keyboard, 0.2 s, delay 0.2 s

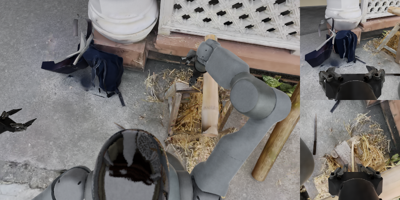R 240 949 489, -4 100 2, 52 0 85, 27. L -591 917 299, 42 60 68, 85 -1 -52, 97. Camera 1428, 1 92 38, 100 -1 0

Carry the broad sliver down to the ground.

R> f4 x1
